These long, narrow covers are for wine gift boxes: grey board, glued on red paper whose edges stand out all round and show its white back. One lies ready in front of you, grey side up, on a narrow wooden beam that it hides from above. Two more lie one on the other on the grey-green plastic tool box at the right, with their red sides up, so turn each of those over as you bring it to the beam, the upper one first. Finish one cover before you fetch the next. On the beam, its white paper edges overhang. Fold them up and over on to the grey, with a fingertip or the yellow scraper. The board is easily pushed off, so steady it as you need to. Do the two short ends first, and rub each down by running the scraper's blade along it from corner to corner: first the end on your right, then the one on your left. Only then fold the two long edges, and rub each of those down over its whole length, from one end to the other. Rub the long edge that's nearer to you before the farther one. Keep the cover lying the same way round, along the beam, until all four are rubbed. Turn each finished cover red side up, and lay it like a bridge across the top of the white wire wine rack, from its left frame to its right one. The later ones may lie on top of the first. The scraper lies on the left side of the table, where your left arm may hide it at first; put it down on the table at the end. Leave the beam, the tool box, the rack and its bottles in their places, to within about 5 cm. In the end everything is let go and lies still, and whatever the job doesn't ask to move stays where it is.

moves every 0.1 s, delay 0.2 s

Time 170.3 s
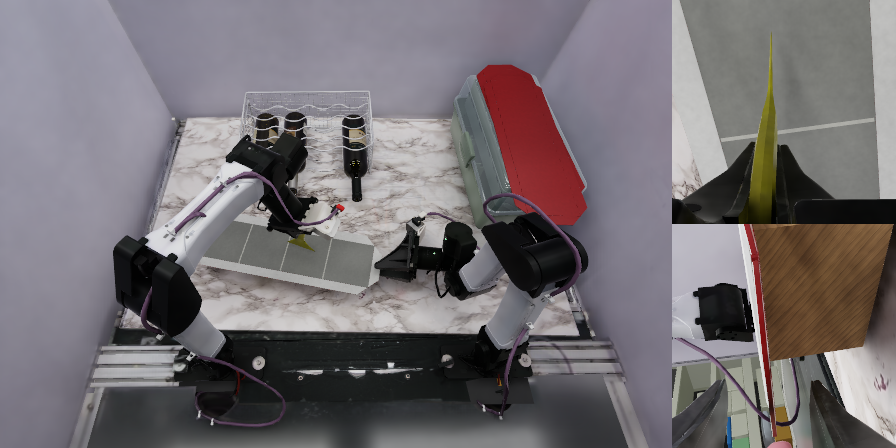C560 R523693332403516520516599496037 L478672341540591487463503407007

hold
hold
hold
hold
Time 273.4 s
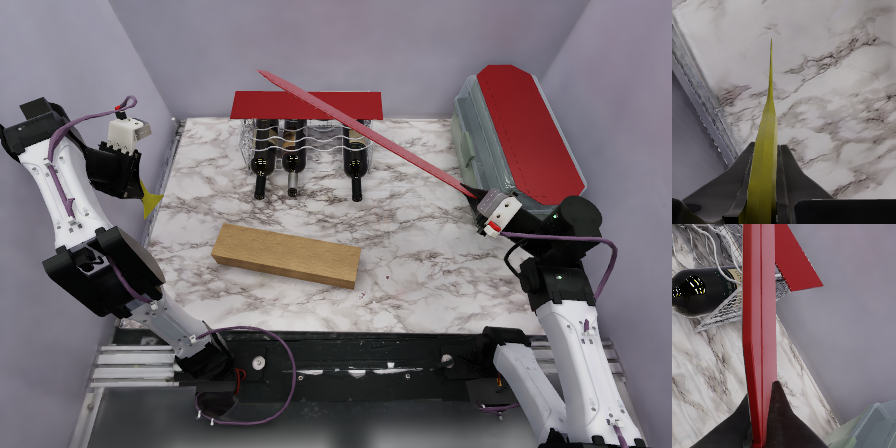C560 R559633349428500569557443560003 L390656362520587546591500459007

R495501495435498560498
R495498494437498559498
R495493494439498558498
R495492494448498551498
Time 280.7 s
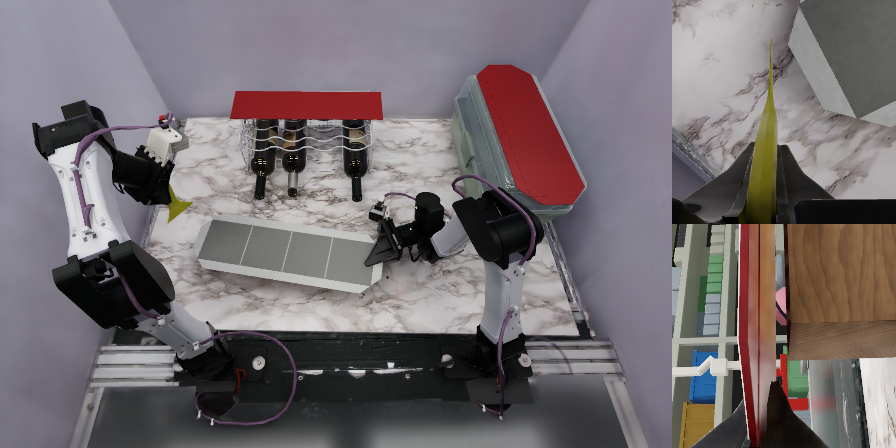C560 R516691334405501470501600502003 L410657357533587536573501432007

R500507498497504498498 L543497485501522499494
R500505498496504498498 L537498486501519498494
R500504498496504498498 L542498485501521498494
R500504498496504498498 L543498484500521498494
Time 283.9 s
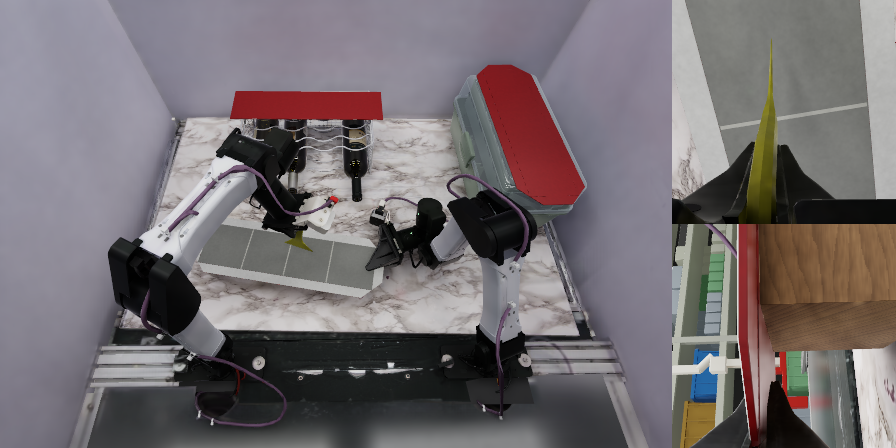C560 R516693332405501470501600500003 L478668340546587484465501406007

R498501503 L504510496
R498502503 L504505497
R498502503 L504502496
R499502503 L504499496
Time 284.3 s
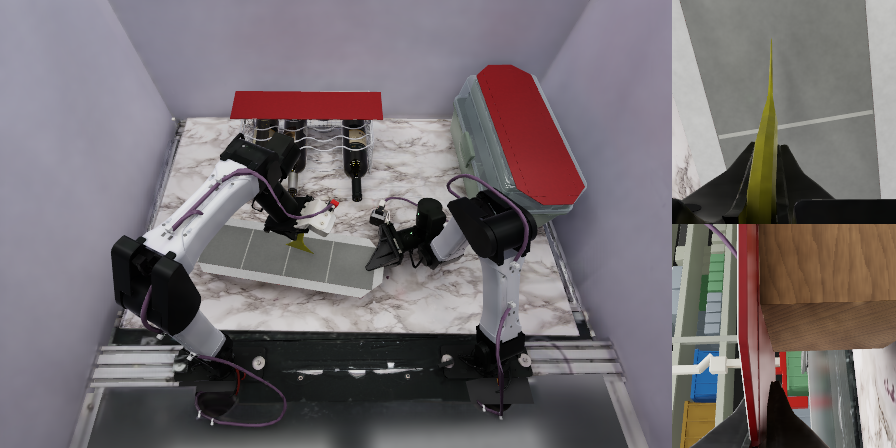C560 R516693332405501470501600500003 L478672340545587483465500406007

R499502503 L503499495
R498502503 L503499494
R498501503 L503499494
R498502503 L503499495
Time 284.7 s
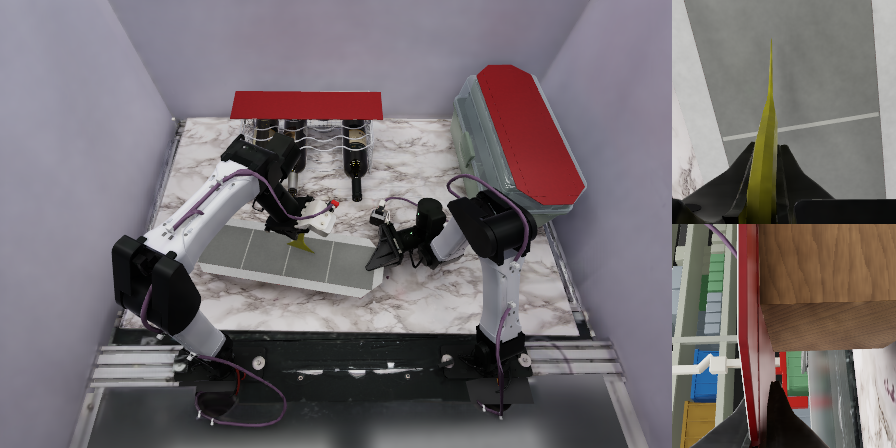C560 R516693332405501470501600500003 L478672340546587484465501406007

R499502503 L502498496
R498502503 L501498498
R498501503 L500498499
R498502503
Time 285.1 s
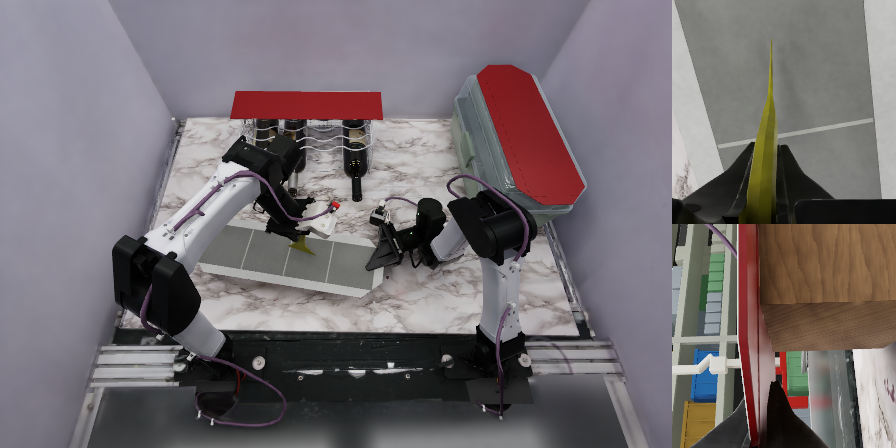C560 R516693332405501470501600500003 L479672339546587482464500407007

R499502503
R499502503
R498501503
R498502503500502499536 L500502495500499501494
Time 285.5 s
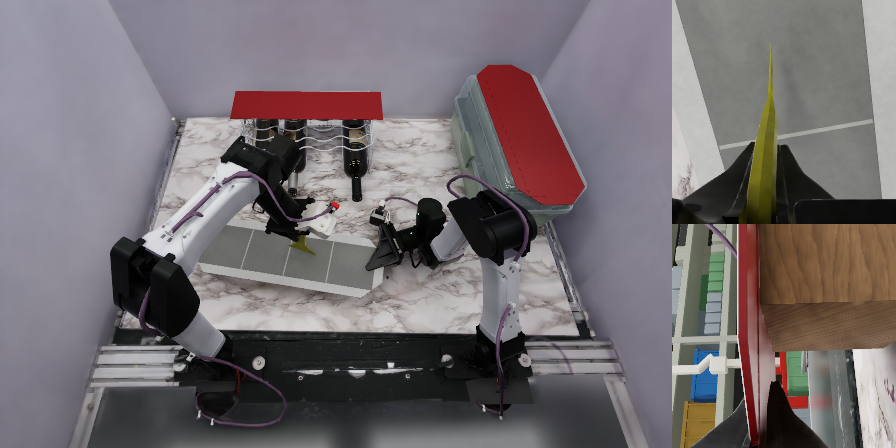C560 R516693332405501470501600500003 L479672339547587483464501407007

R498501503500502499536 L501504490500497501494
R500501501500501500530 L501507491500497501494
R504496492503494503500 L501507496500497501494
R507493488504494503500 L501510503501496501494
R509493487503497502500 L500514504500496501494
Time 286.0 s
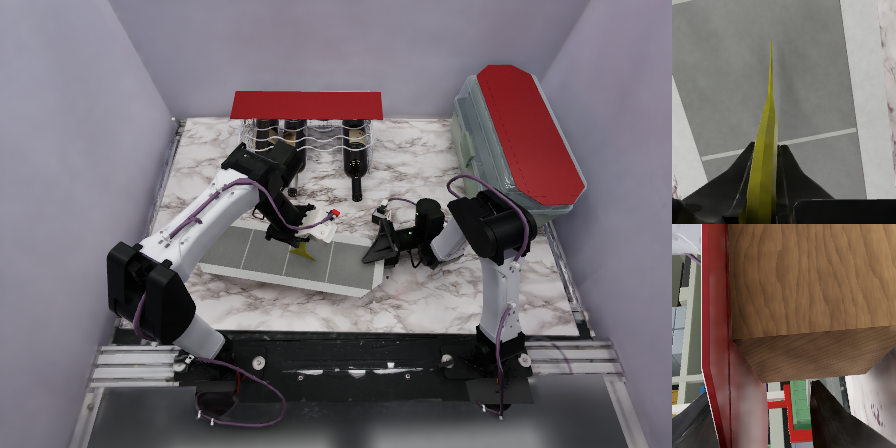C560 R514695336402505480505600497038 L479673336547587482463501407007

R513492486503503500500 L498516503499496503494
R516489487504510498500 L496514502499497504494
R518486492506515497500 L497510503499497504494
R517485495507517497500 L497510503499497504494
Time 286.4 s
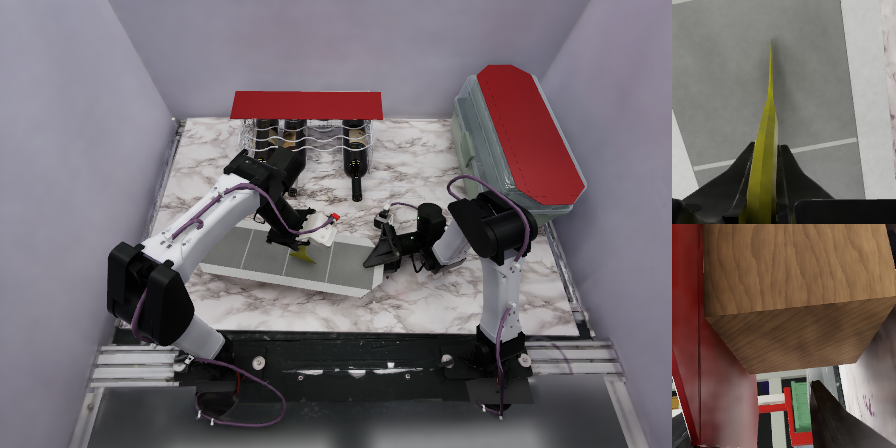C560 R517697332401507485508599494038 L479676335547586482464500407007

R516488496507517496500 L497509503499497504494
R515490495506518496500 L497510503499498504494
R512490497506515497500 L497510503499498504494
R510489498506511498500 L497510503499498504494
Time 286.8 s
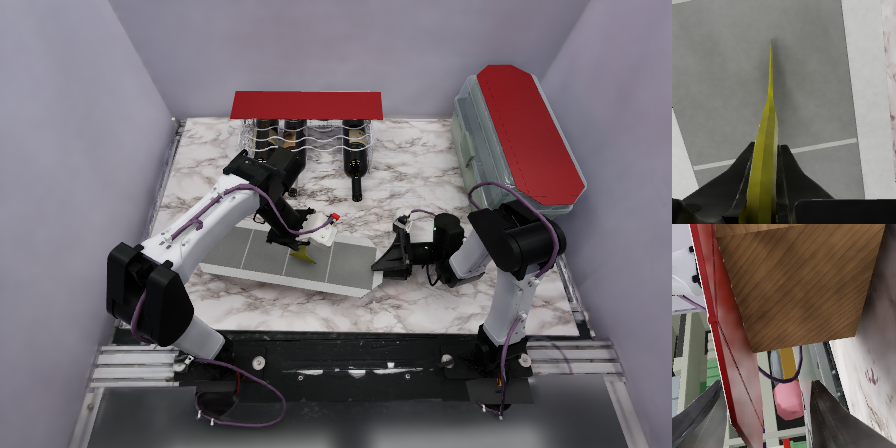C560 R522695331401515506514599494038 L479676335547586482464500407007

R505482501506506500500 L497509503499498504494
R502474500506501502500 L497509503499498504494
R500470498505498502500 L497509502499499503494
R500470495503496502500 L496509502499499503494
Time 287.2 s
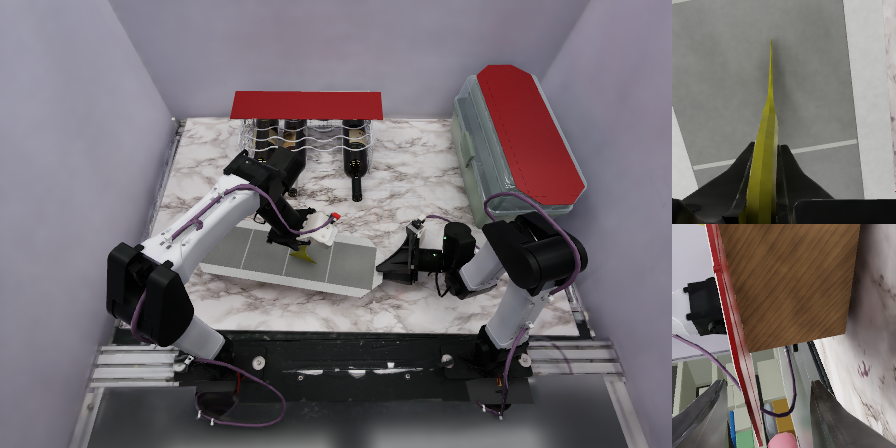C560 R524693331404519519518598495038 L479676336547587482465500406007

R497475494501496502500 L497509502499499503494
R494478495501495502500 L497509502499499503494
R488483497501495503500 L497509502499499503494
R484484499502495503500 L497509502499499503494
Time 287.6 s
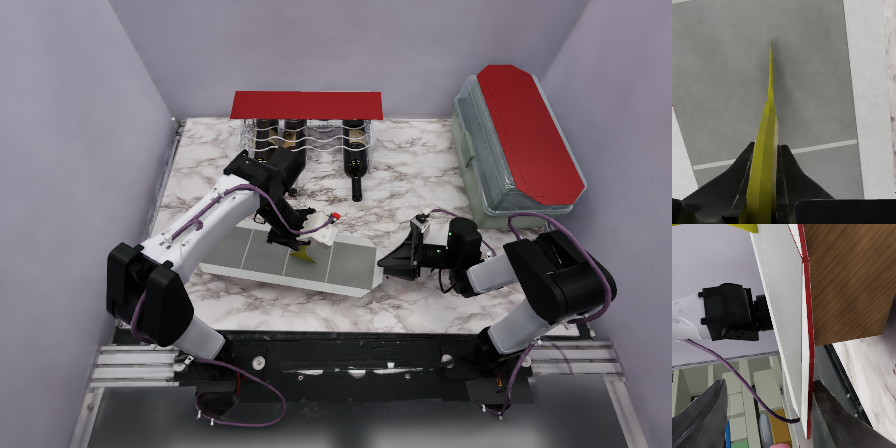C560 R525688332404519521518598495038 L479676336547587483465500406007

R480485499503494504500 L496509502499499503494
R479487500504495505500 L496509502499499503494
R481487500504494505500 L497509502499499503494
R484486500505495506500 L497509502499499503494
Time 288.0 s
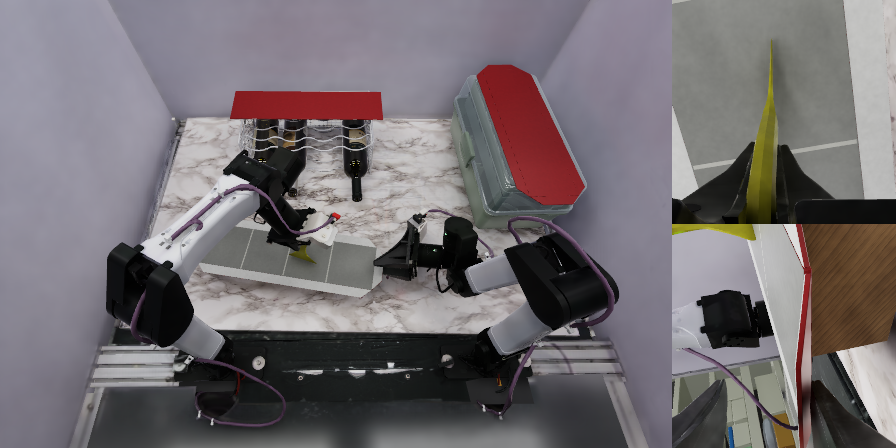C560 R521689332405522521520598492038 L479676336547587483465500406007

R490484501506495506500 L497509502499499503494
R493484500506495506500 L497509502499499503494
R498483500506495505500 L497509502499499503494
R503483500506494505500 L497509502499499503494
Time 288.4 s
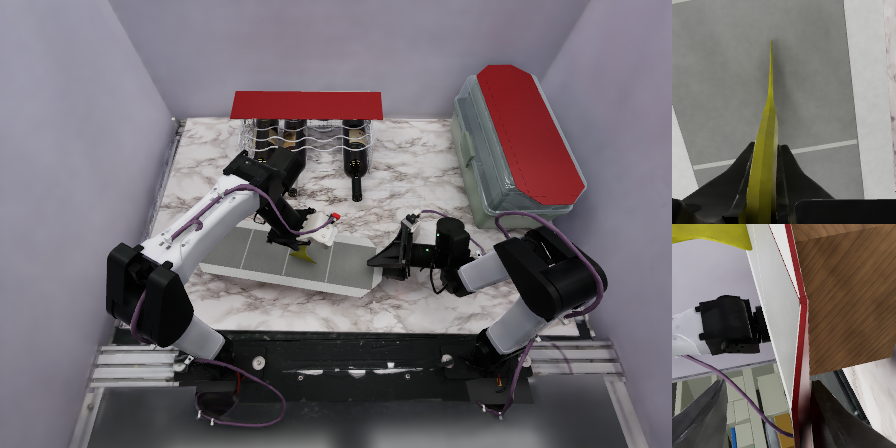C560 R519690332405521521520598492038 L479676336547587483465500406007

R513482505507493506500 L499504503500499502494
R521482509508492506500 L500499504501499500494
R525482518513489508500 L500496504
R522485520516485509500 L500492504
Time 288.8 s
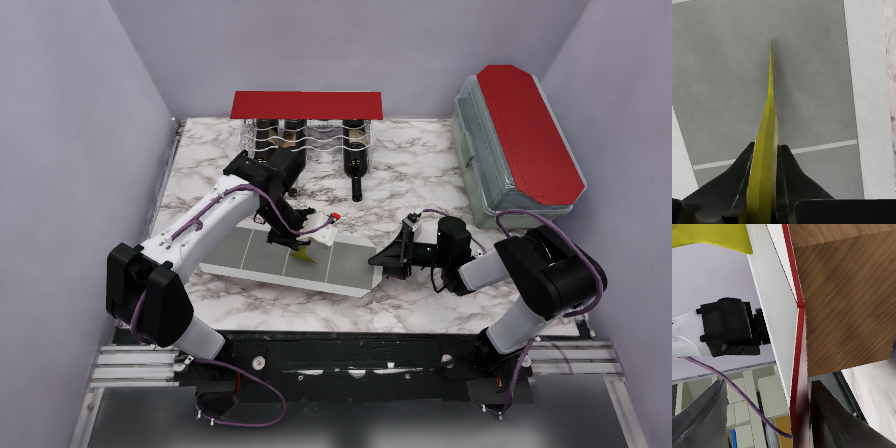C560 R522689335405520523519598493038 L479676336547587483465500406007

R518491521518481510500 L503485504
R516495521520479510500 L506477504
R512499515521480510500 L515475504503499500494
R509501509520482509500 L522477502505500500494
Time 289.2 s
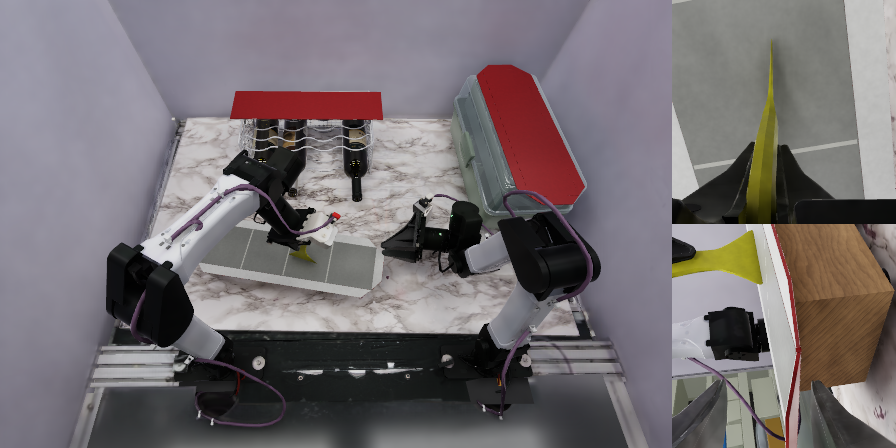C560 R529690346403514520515599501038 L480675336547587483465501406007

R506503498517485507500 L529485499505499500494
R504502493514487505500 L533489501506498500494
R499495492512489504500 L537490506508497499494
R495491494511491504500 L539490510510496498494
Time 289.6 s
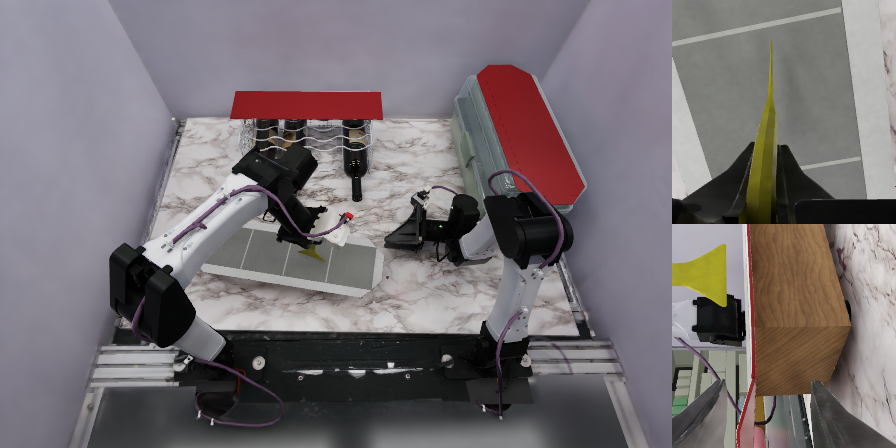C560 R530695350401508514510599510038 L487672334546587484463503407007

R487489496509491504500 L541489512511496497494
R481489498507492503500 L541489513511496496494
R474489498506492503500 L543487514511496496494
R472489499505493503500 L543487514511496496494
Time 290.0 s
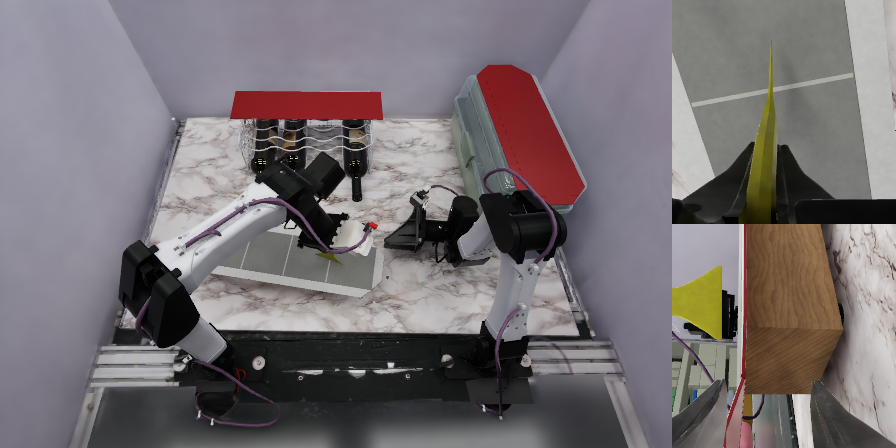C560 R529695351401506513508598515038 L498673332546588489462508408007

R473492500504495503500 L544487514512496496494
R473494501504496502500 L544487513512496495494
R478493501504496502500 L543486513512496495494
R483492500504496502500 L540485514511496495494
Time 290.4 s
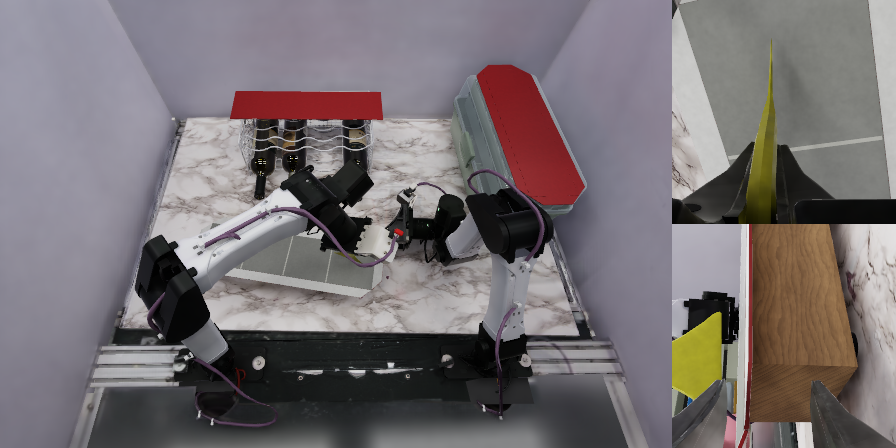C560 R520695351401506510508598516038 L510674332546589495461515409007

R489493499503496502500 L534484514510496495494
R493494498503495502500 L529484514509496495494
R495494496503495502500 L524484513508496495494
R496493496503494503500 L522484512507497495494
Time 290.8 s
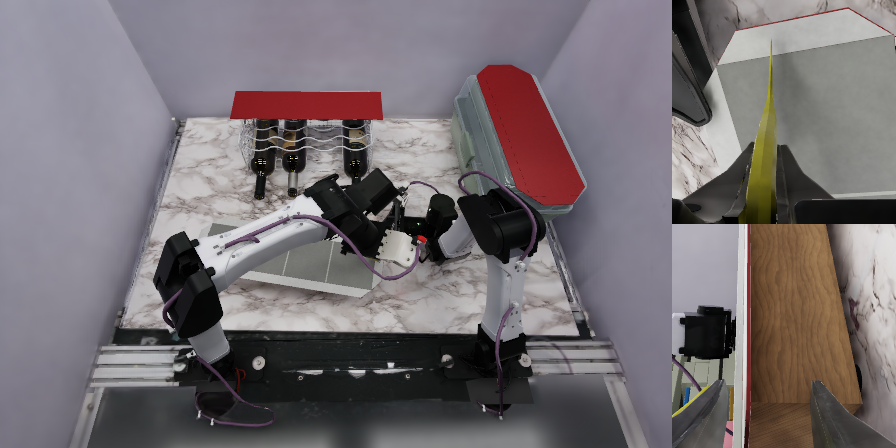C560 R517695353401506512508598518038 L519674332547588500462520410007

R496493494503494503500 L521484512507497495494
R496493494503494503500 L520484511507497495494
R496491494504494503500 L517484511506498495494
R497491495504494502500 L517484511506498495494
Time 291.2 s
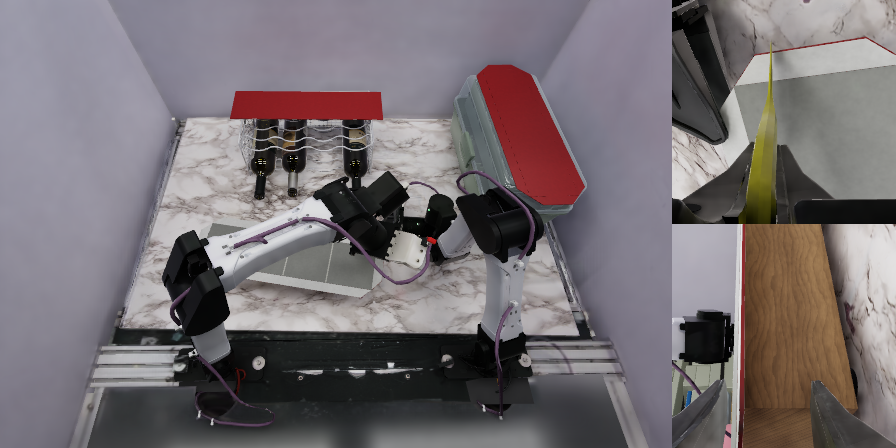C560 R517695353401506512508598517038 L523674333547588503463523410007

R498493495503495502500 L517484511506498495494
R500496495501496501500 L518484510506498495494
R500498496 L516485509505498495494
R500499498 L513484510505498495494
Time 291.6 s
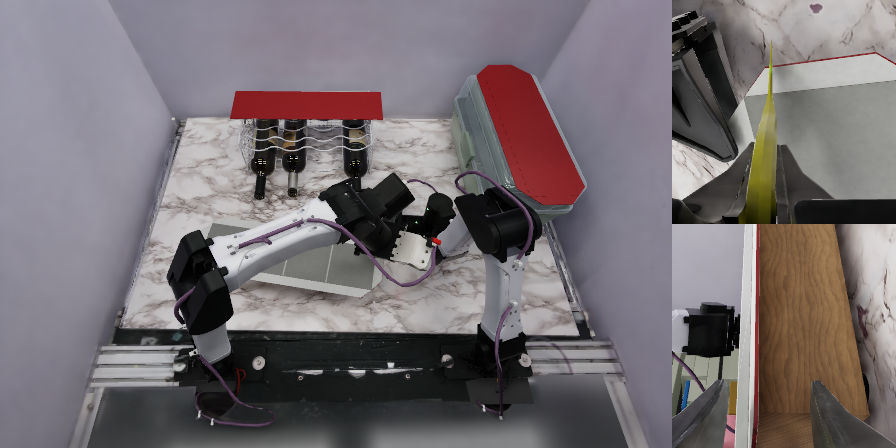C560 R516693352400504508505598520038 L525674333547588505463525410007

L510484511505498495494
L510484511505498495494
L510484510504498495494
L509484510504498496494
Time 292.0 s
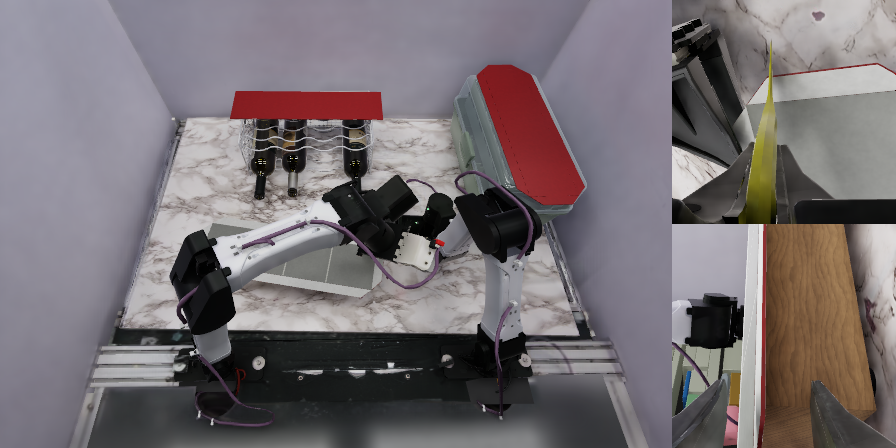C560 R516693352400503507505598520038 L526674333547588506463525410007

L508486509504499496494
L505491506503499497494
L501498503
hold
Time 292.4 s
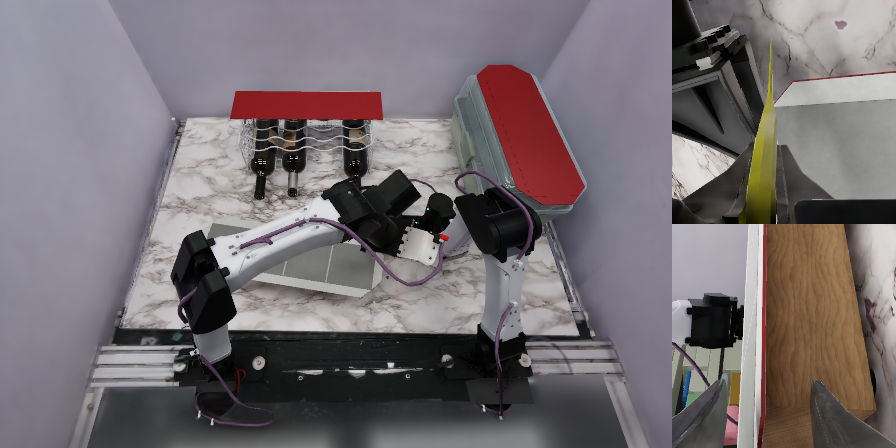C560 R516693352400503507505598520038 L528670335551586509465530411007

hold
hold
hold
hold
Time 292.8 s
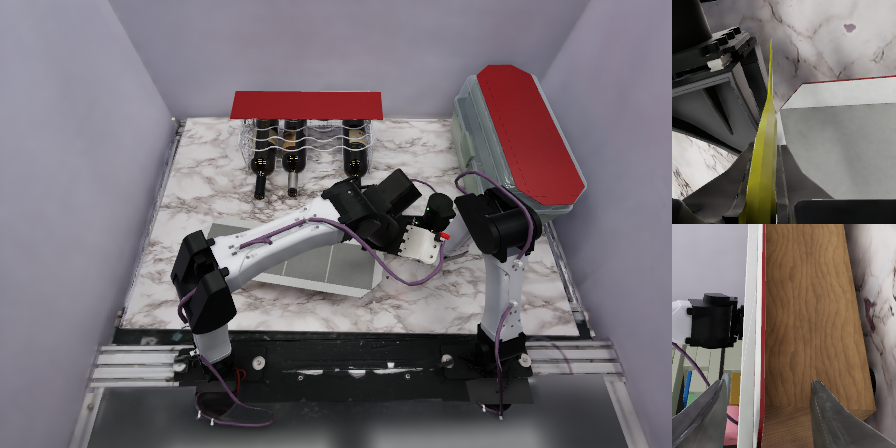C560 R516693352400504507505598520038 L529670335551585510466531411007

hold
L498495499
L498490499
L491482500498500501494
L483475500497501501494
R504499497501499500500 L470478500494501502494
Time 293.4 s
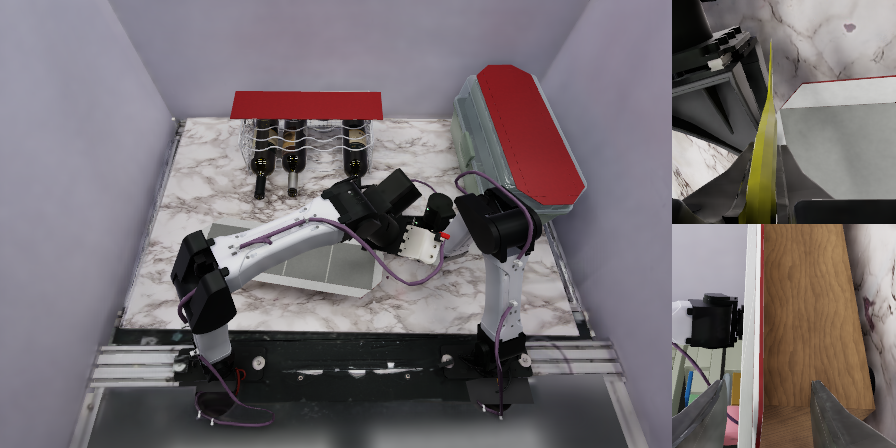C560 R516693352400504507505598519038 L529669335551585510466531411007

R509500493501497500500 L457485500491502502494
R509500493501497500500 L459489497492503502494
R515500489498497500509 L457488493492505501494
R519500485495497499510 L456492489491506500494
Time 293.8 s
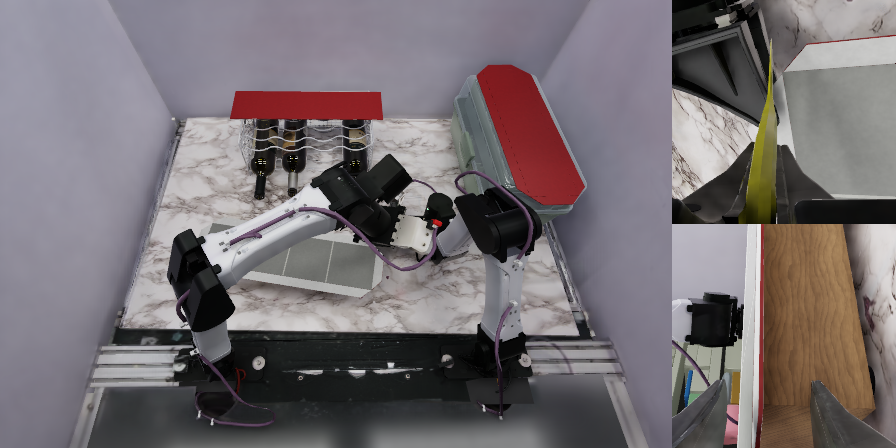C560 R516693351400504505505598520038 L520665339549587508469526408007

R521500485493498499507 L459497488490507501494
R516500480489496498500 L455499490489506501494
R510500475485495498500 L454499489489506501494
R507502474484494498500 L459500486490507501494
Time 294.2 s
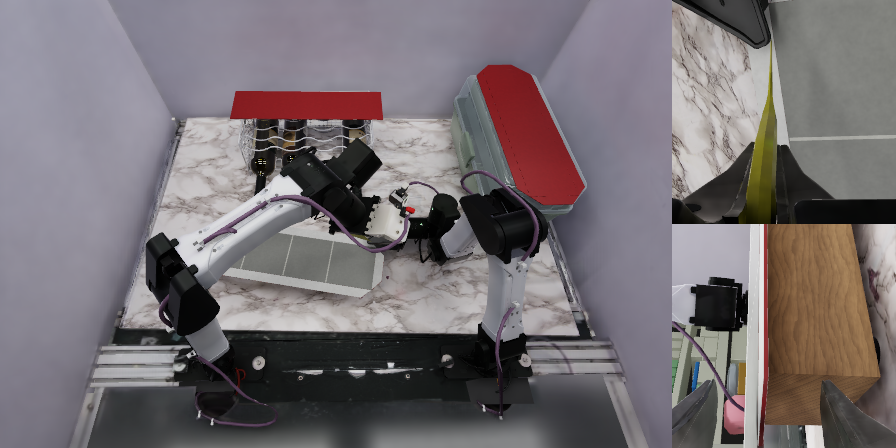C560 R519693349400504504505599516047 L509663341549587503469521407007

R504500472486494499500 L457498486489507501494
R502499472488493499500 L456497486489508500494
R501498473490493500500 L461498485489507500494
R496498471493491501500 L458498485488507499494
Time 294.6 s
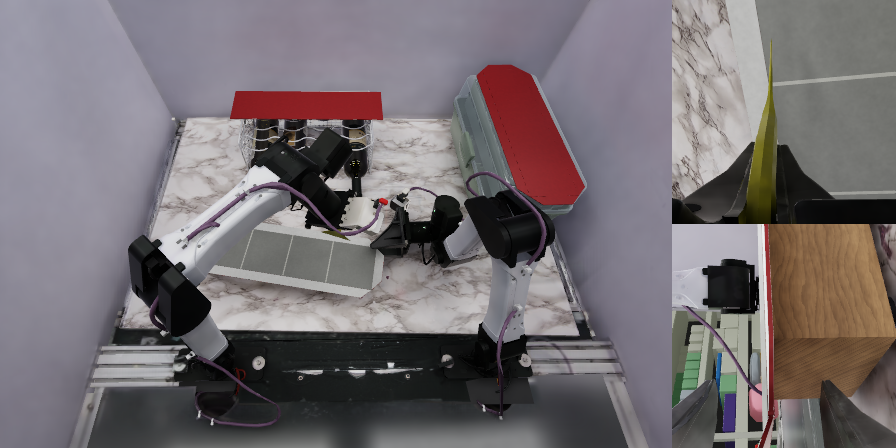C560 R520693344400506500506600506047 L497663342547588497468514406007

R493500470495490502500 L457497483488507499494
R495501475497492502500 L467497482489507498494
R497506479497493501500 L474496482491507498494
R499511483495495499500 L483495480492507498494
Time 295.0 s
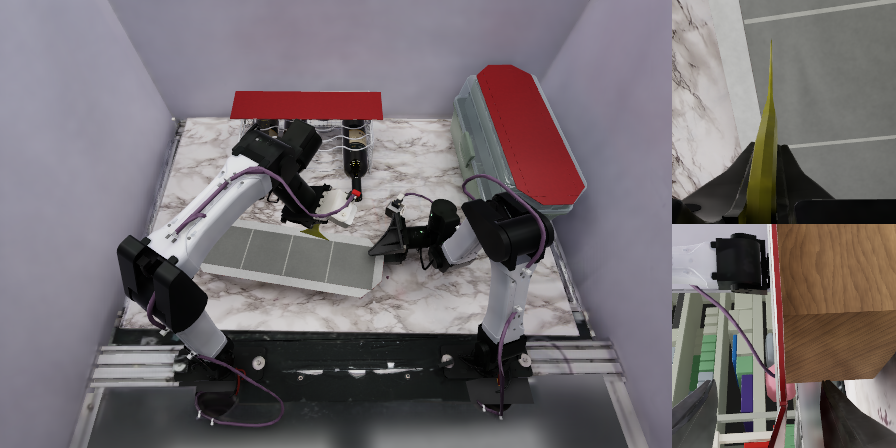C560 R517691338400504492504600503047 L483664344545589491469506405007

R500513486494497499500 L490494480493507497494
R501512487495497499500 L493494482493505497494
R503511489495498499460 L497494484495504497494
R504509490495498499460 L499494485495504497494
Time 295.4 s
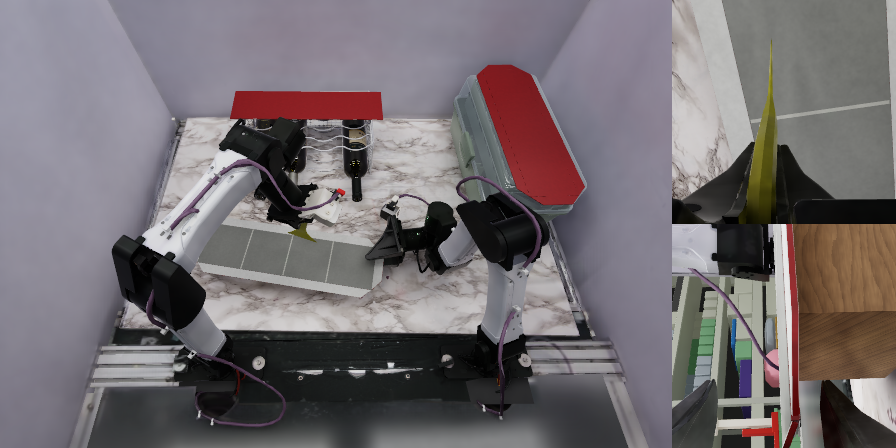C560 R516691336401504490503600504047 L479664343544589487466504406007

R504508490496498499464 L500494486495503496494
R504508490496498499493 L500493486495503496494
R503507492496498499500 L500494488496502497494
R503506493496498499500 L500494491498501498494
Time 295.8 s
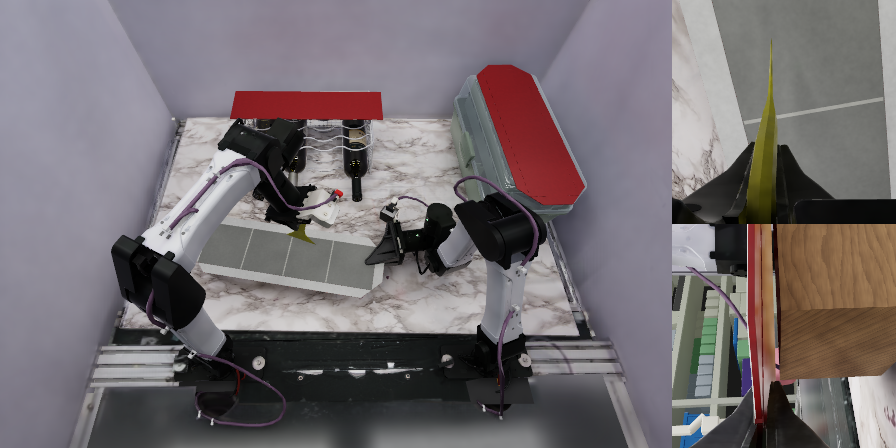C560 R516692335401504489503600503003 L479664341545588484464502407007

R502505494496498499500 L500495495
R502503495497499499497 L500496498
R502503496
R501497497 L500501502
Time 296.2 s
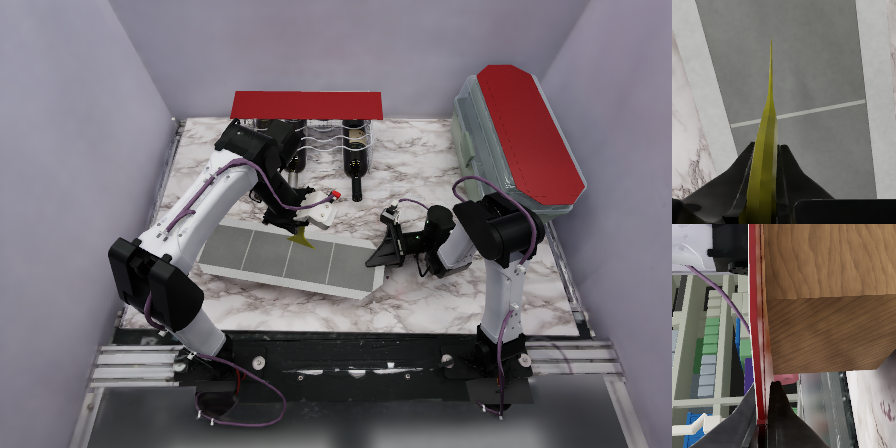C560 R517693334401504489504600501003 L479662339547587482463501407007

R501492497 L500501503
R501483498499499501497 L500501503
R501475498 L500501503
R500475502499501502497 L500501503
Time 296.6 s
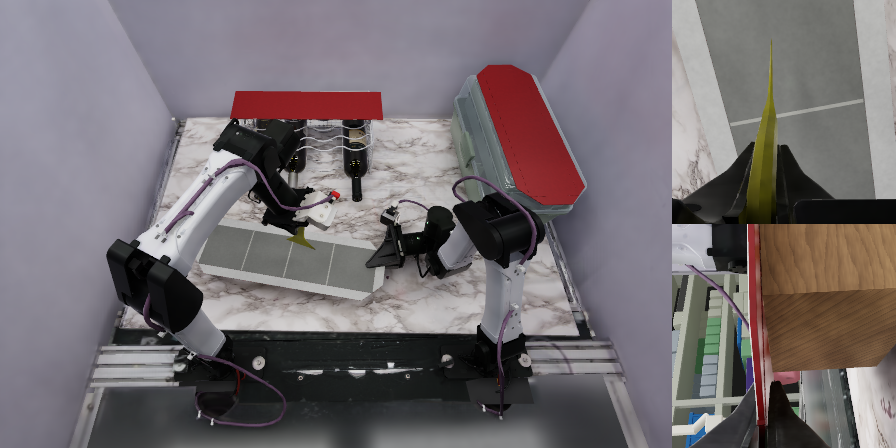C560 R517693334401504489504600500003 L479662339547587482463500407007

R498477505500502502497 L500501503
R498488507501504501497 L500501503
R497497509502504501497 L500501502
R497502508502504501497 L500509502
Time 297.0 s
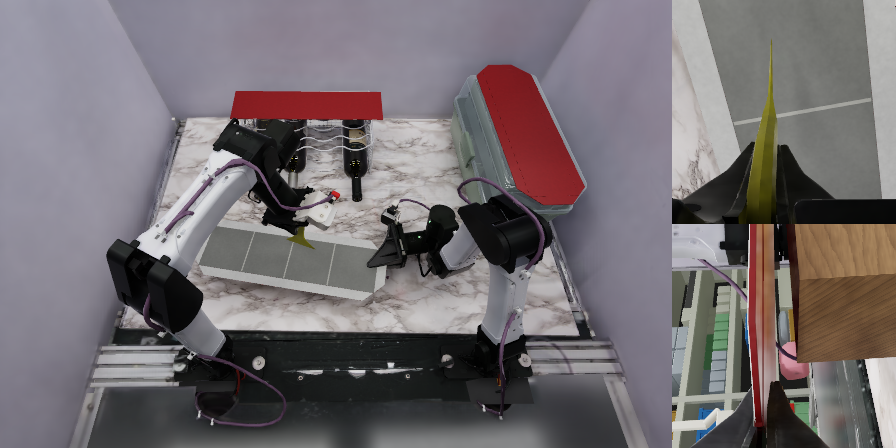C560 R517689333401503488504600498003 L479662339547587482463501407007

R497505509502504501497 L500515502
R497506509502504501498 L500520501
R497502509501504501497 L499518499
R497500509500504500497 L499516499
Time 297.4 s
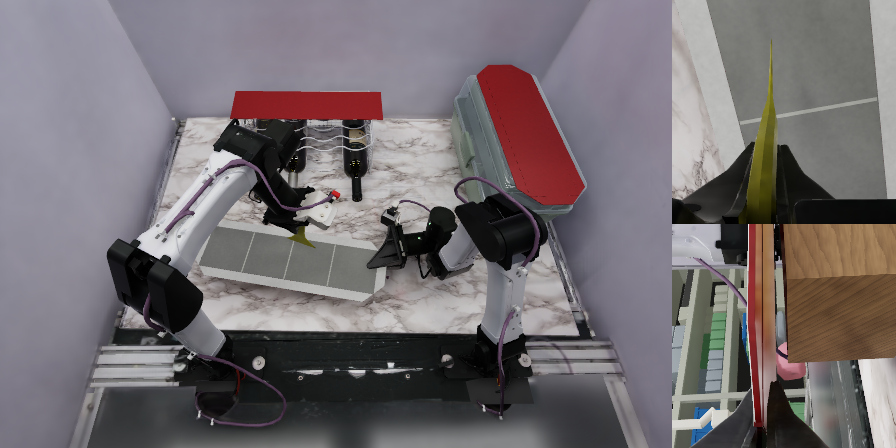C560 R517692333401503488503600500003 L479664339547586482463501407007

R497499510500504500497 L499513499
R497500510500504500497 L498515497
R497501510500504500497 L498514496
R497502510500504499497 L498514497
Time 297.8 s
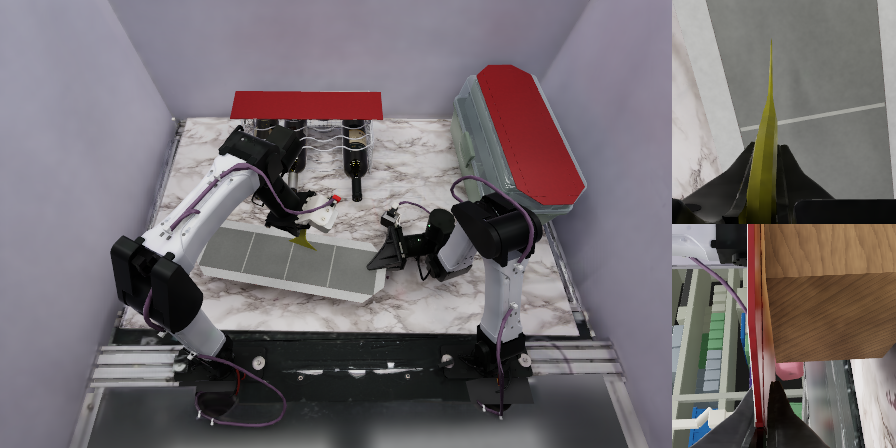C560 R517693332401503488503600500003 L480668340547586482463501407007

R497502510500504499497 L498513497
R497502510500504499497 L498510496
R497502510500504499497 L497507496
R497502510499504499497 L497504496
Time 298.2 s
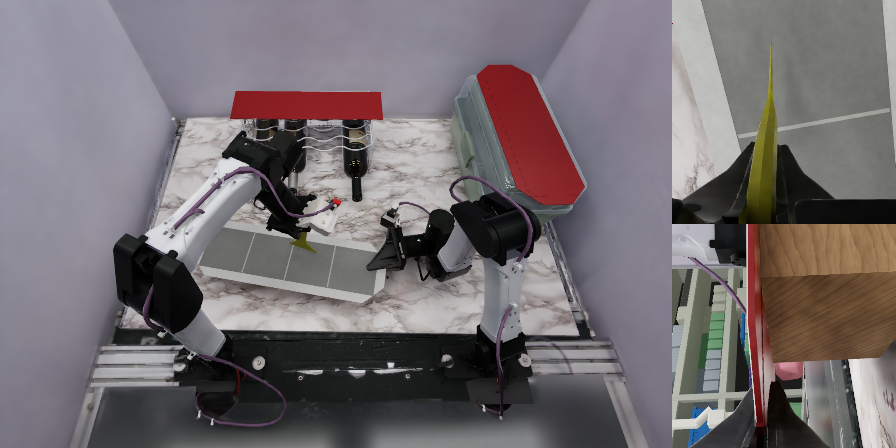C560 R517693332401503488503600500003 L480671340547586482463500407007

R497502510500504499497 L497503495
R497502510500504499497 L497504495
R497502510500504499497 L497504495
R497501509499504499497 L497503495
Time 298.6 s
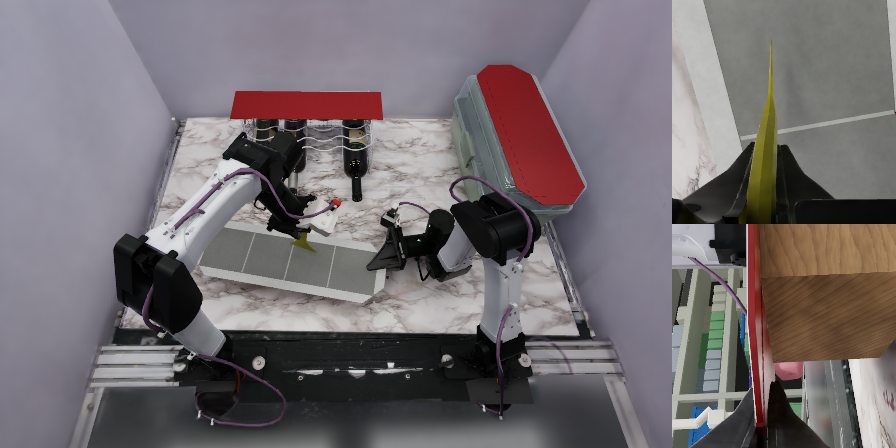C560 R517693332401503488503600500003 L480671340547586482463501407007

R497501508499504499497 L498502497
R497501508499504499497 L499501499
R498501508499504499497
R498501508500504499497
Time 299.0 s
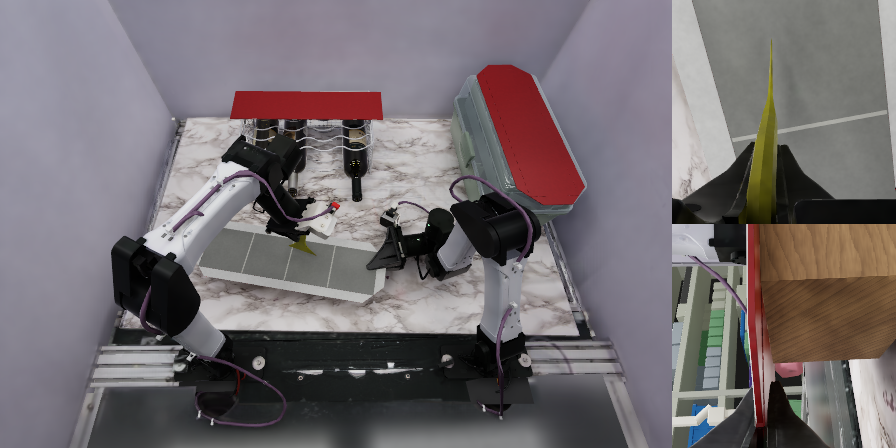C560 R517693333401503487503600500003 L479672339547586482463501407007

R498501508500505499497
R498501507500505499497
R498501507500505499497
R498501507500505499497
